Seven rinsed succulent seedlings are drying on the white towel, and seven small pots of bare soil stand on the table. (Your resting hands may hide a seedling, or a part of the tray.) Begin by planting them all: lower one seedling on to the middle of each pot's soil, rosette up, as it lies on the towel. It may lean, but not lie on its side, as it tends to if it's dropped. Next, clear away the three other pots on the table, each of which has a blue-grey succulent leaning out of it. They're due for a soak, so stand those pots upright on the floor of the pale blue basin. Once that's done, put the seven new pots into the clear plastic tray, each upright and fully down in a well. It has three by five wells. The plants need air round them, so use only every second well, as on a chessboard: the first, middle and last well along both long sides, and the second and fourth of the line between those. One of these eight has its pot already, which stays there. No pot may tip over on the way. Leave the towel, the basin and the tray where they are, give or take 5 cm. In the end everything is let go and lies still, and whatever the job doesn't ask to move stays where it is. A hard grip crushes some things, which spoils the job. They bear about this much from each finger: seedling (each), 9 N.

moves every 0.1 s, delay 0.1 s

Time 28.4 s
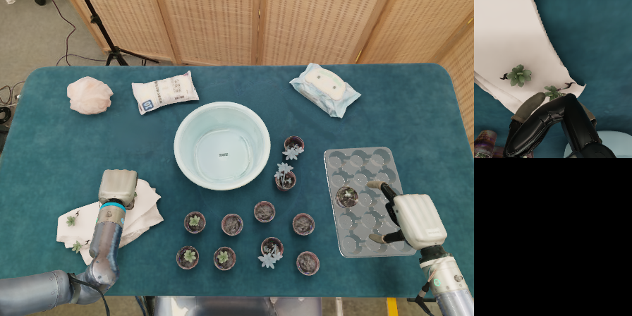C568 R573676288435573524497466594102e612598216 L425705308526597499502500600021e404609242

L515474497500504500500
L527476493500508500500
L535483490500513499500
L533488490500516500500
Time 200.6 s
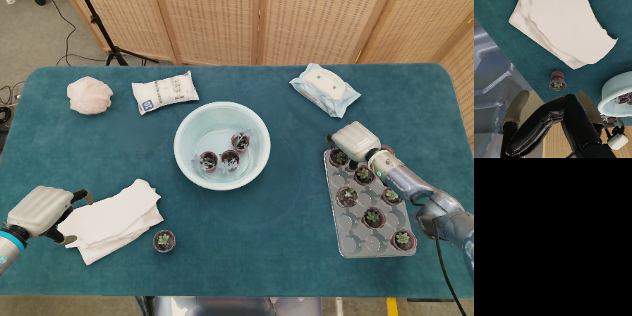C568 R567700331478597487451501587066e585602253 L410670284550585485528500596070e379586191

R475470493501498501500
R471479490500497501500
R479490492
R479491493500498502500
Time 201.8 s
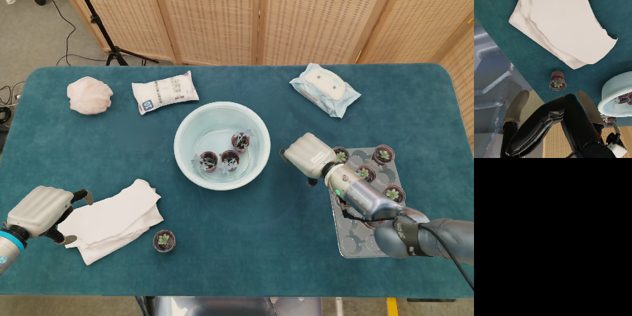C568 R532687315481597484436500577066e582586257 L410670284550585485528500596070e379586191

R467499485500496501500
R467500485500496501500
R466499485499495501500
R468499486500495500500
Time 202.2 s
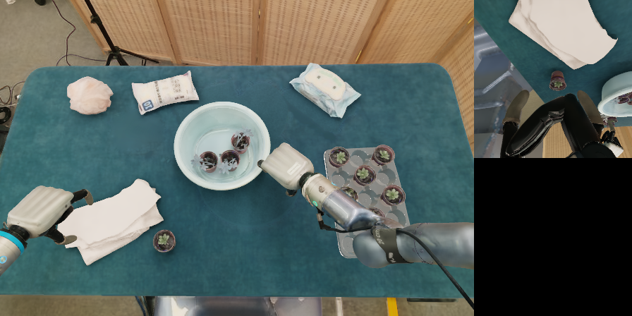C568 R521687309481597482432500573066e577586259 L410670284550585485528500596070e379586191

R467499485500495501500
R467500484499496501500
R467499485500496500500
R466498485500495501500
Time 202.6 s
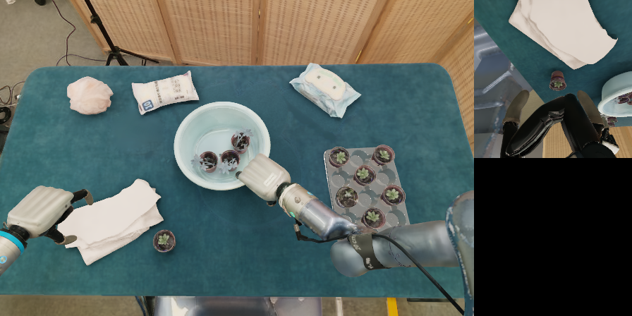C568 R508687303483597481427501568066e570587262 L410670284550585485528501596070e379586191

R466499485500495501500
R466499486500495501500
R465499485500495501500
R467498485500495501500
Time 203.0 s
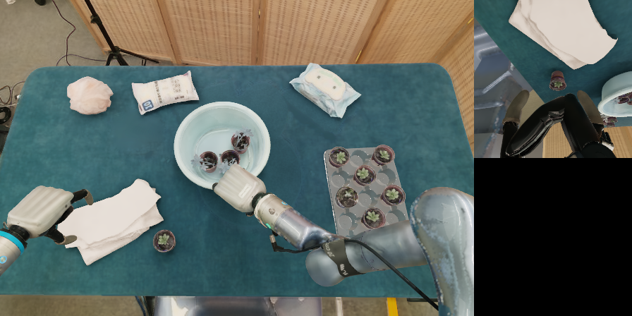C568 R495687297484597480422500562066e561588264 L410670284550585485528501596070e379586191

R466499484499496501500
R466499485500496500500
R466499485500495501500
R467499486500495501500
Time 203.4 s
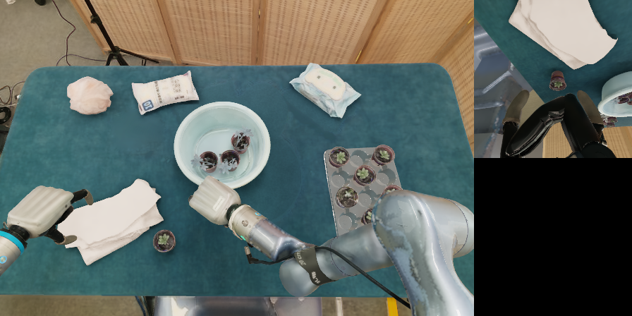C568 R481687290486597478418501557066e551589265 L410670284550585485528501596070e379586191

R467501486500495500500
R466501485500495501500
R466502484500495501500
R467503485500495500500
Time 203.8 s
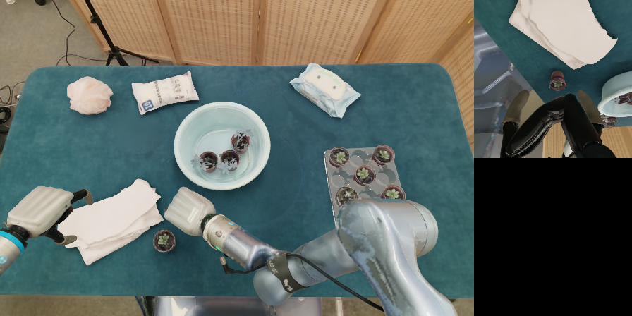C568 R467688283487597478413500550066e540591265 L410670284550585485528501596070e379586191

R470503486500496500500
R480502491
R485505493500498501500
R486506495
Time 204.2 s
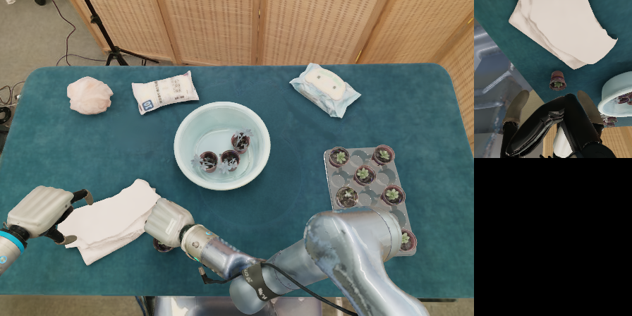C568 R459689279488597477411500546066e533593263 L410670284550585485528501596070e379586191

R486506493
R488505495
R491504497500499500500
R492503497
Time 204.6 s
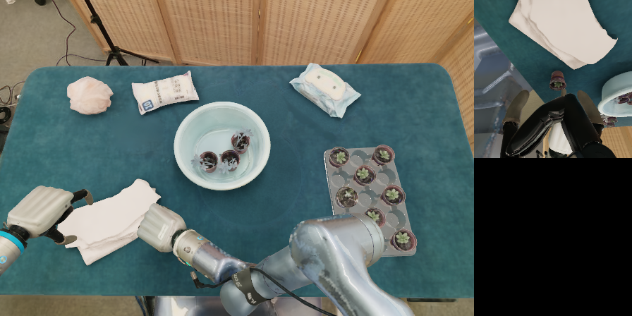C568 R454692277489597477411500545066e530596262 L410670284550585485528501596070e379586191

R492502497
R492502497
R493502497
R494502497
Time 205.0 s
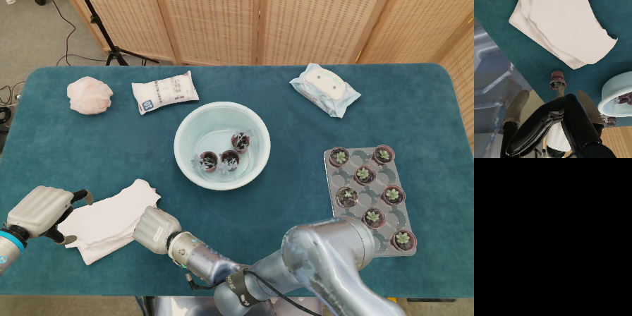C568 R451694276489597477410500544066e527597261 L410670284550585485528501596070e379586191

R496501499
R497499501
R498499500
R498499500
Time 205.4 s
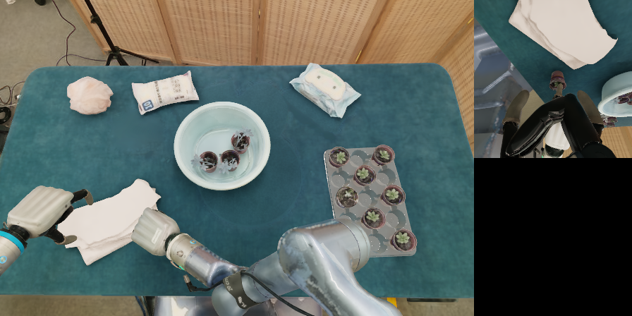C568 R451694275489597477410500544066e527598260 L410670284550585485528501596070e379586191

R498499500
R498499500
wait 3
R499507501
R499514502
R501519500
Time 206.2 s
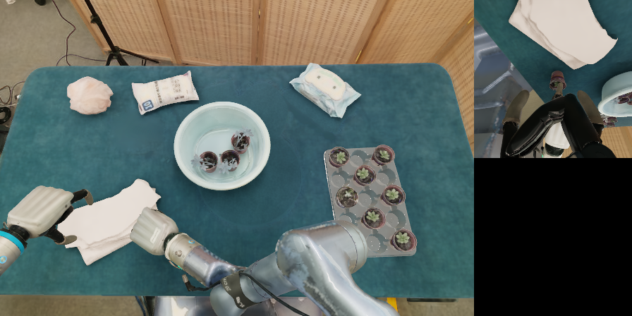C568 R450696276488597477410500545066e526600260 L410670284550585485528501596070e379586191

R502520500
R502515499
R502510499
R502505500500499500468
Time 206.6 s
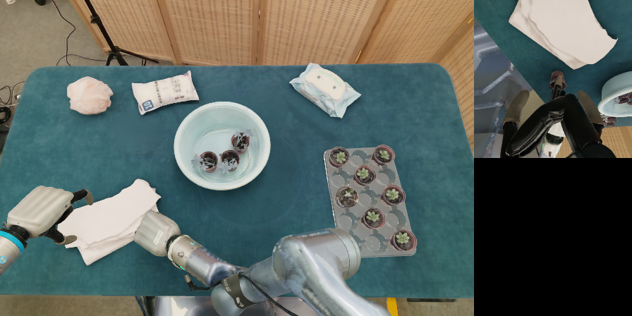C568 R450702276488597477410500544066e526605259 L410670284550585485528501596070e379586191

R502503501500499500468
R502501501500500500489
R502501501500500499494
R502501500500500499494
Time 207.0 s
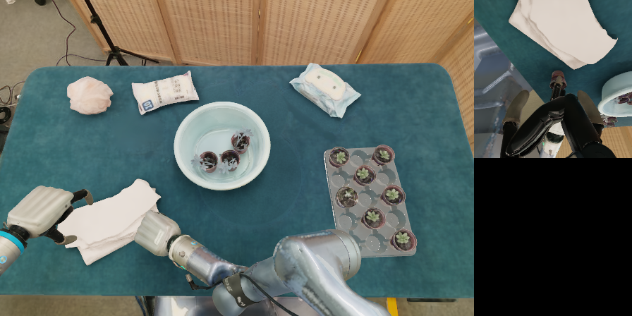C568 R450702276488597477410499544051e526606259 L410670284550585485528501596070e379586191

R502501500500500500494
R501497500500500500504
R501492500
R507480501
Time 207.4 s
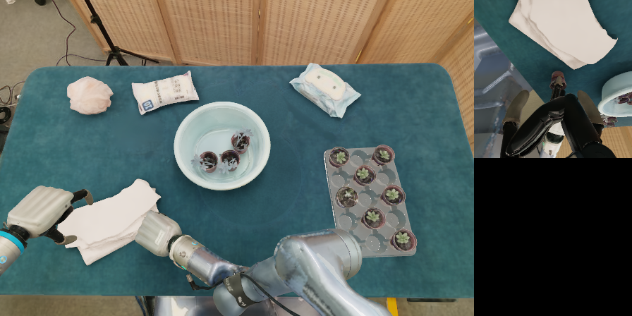C568 R450702276489597476410500544051e527605259 L410670284550585485528501596070e379586191

R514469501
R523472503501503500500
R530481503500504500500
R521491502
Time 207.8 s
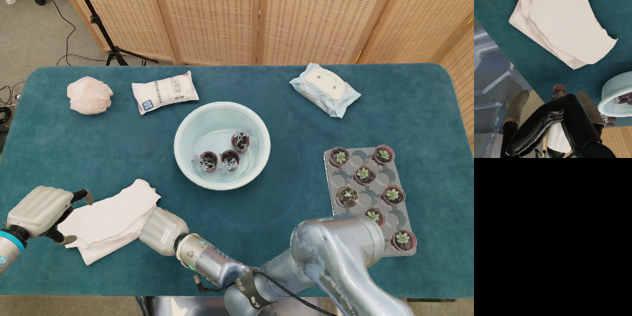C568 R458692275488597477411500545051e531596262 L410670284550585485528501596070e379586191

R522493502501503501500
R529492500501504501500
R535493501500504500500
R534493503501504500500
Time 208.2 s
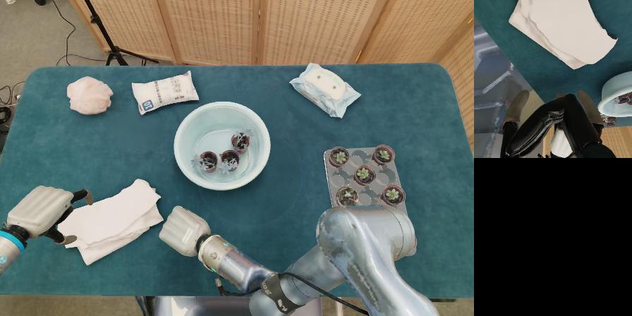C568 R469690275487596477413500549051e539594264 L410670284550585485528501596070e379586191

R535495502501504500500
R535496501500504500500
R535497501500504500500
R535498501501504501500
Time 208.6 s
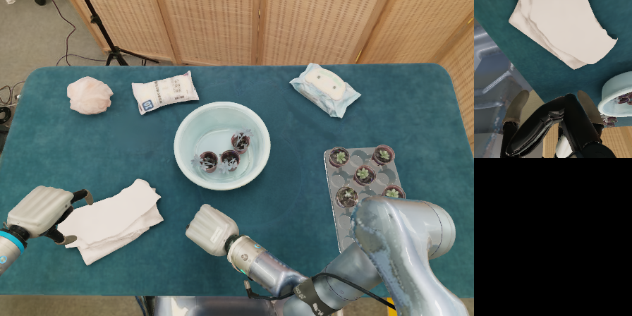C568 R484688275486597478416501554051e549592265 L410670284550585485528501596070e379586191

R534498500500504501500
R534499500500504500500
R535499501501504500500
R534499501500504500500
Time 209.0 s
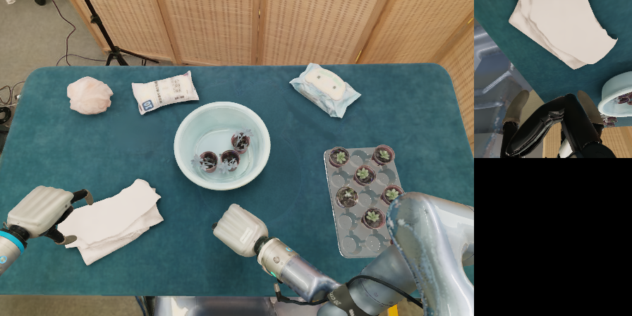C568 R498688275485597479419500559051e560592265 L410670284550585485528501596070e379586191

R534498501500504500500
R535498501501504500500
R535500500501504500500
R534499500500504500500
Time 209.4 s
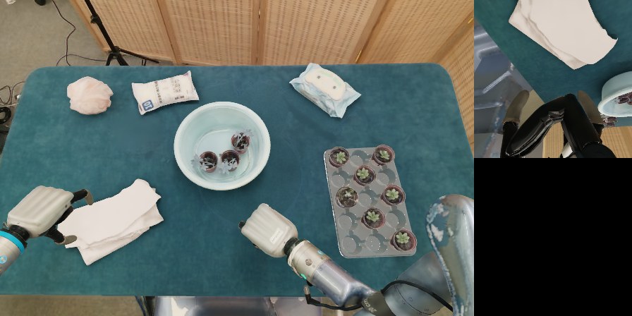C568 R513688275484597480423500564051e571591262 L410670284550585485528501596070e379586191

R535499500500504501500
R535499500501503500500
R535500500501503499500
R535499501501504500500
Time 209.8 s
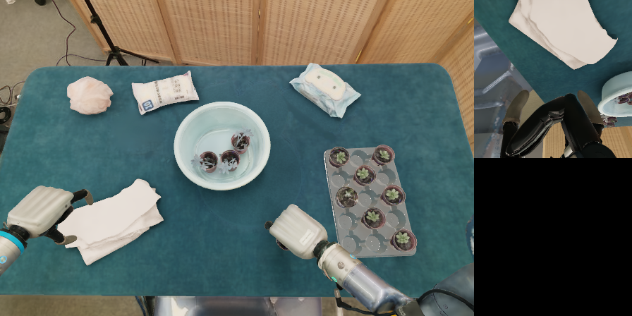C568 R527688274482596480426500568051e581590257 L410670284550585485528501596070e379586191

R535499501501504500500
R536500501500504500500
R535500501500504500500
R536501501501503499500
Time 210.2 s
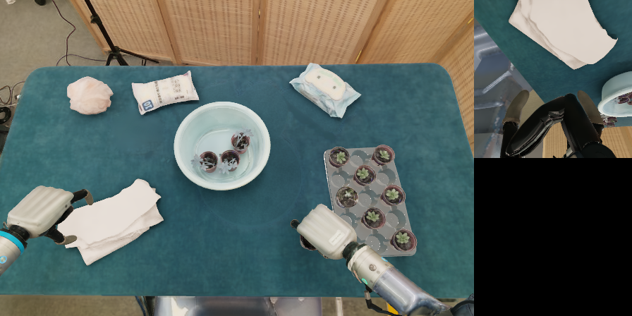C568 R542688274481596481431500572051e589587252 L410670284550585485528501596070e379586191

R535501500501503500500
R535502500501504500500
R531502500501503499500
R520500501
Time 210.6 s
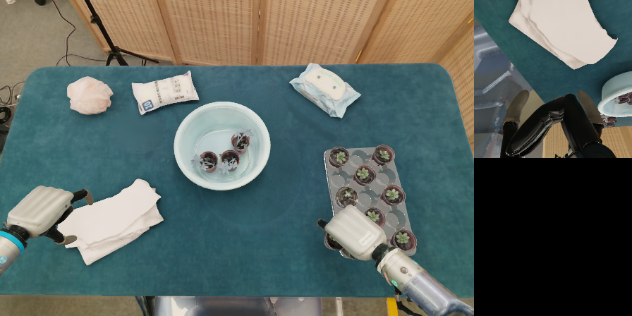C568 R556689274480596482435500576051e594586248 L410670284550585485528501596070e379586191

R516502501
R515504501500501500500
R515505500
R510504499
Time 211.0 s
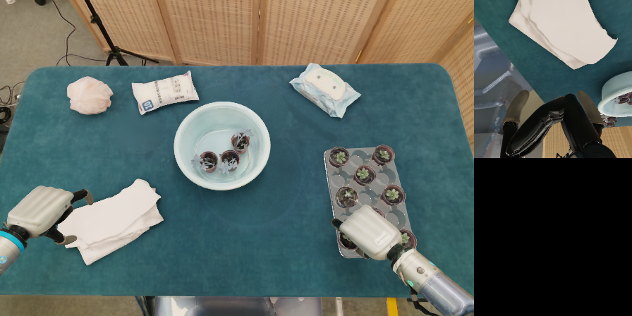C568 R564690275480597483436501577051e597587245 L410670284550585485528501596070e379586191

R509503499
R507502500
R506502500
R505503500501501500500
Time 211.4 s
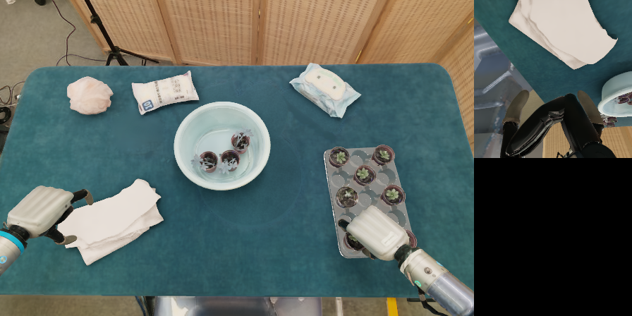C568 R567692275480597483437501577051e598588244 L410670284550585485528501596070e379586191

R506503500
R505502500
R502500501
hold
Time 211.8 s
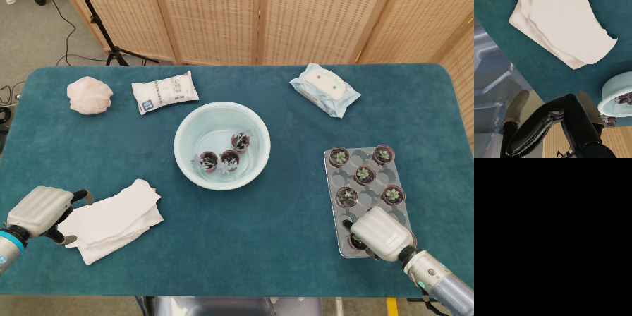C568 R570693274480597484437500578051e598589243 L410670284550585485528501596070e379586191

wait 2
R499507499
R499514499
R499518499
R500519501
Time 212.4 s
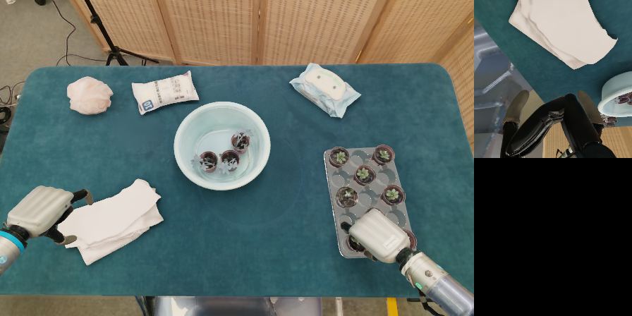C568 R569697274480597484437500578051e599593243 L410670284550585485528501596071e379586191

R500514500
R499509500
R500504502500500500529
R500501502500500501529
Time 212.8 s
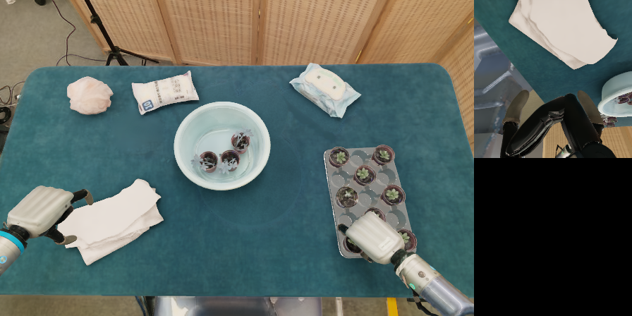C568 R569702274480597483437500578053e599598243 L410670284550585485528501596071e379586191

R500500501500500500514
R499500500500500500505
hold
hold
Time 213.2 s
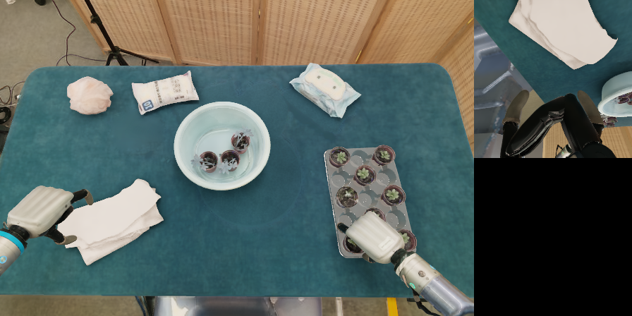C568 R570702274480597483437500578066e599597243 L410670284550585485528501596071e379586191

hold
R500489501
R500478501
R503464502
R506455500
R515451502
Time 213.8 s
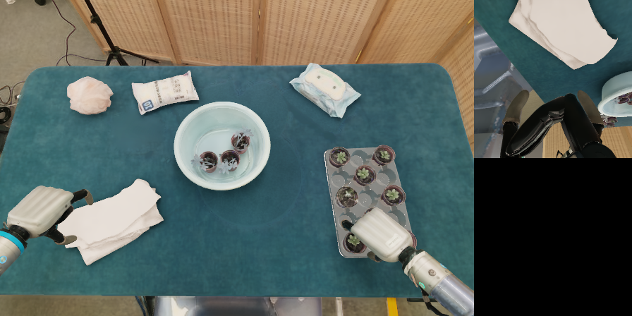C568 R570691274479596483438500578066e599588243 L410670284550585485528501596071e379586191

R523452502
R530463503
R533474503
R535486502
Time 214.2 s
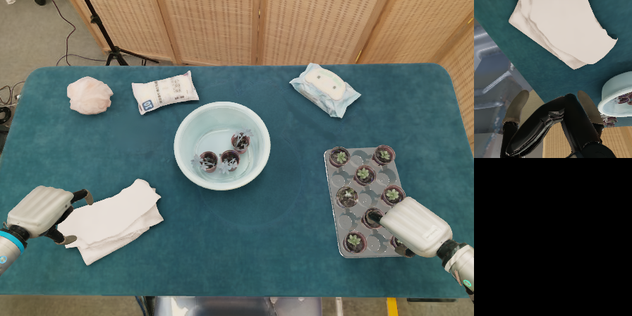C568 R580674275478596483438500578066e598572239 L410670284550585485528501596071e379586191

R533493501
R520498500
R515500500
R515501499
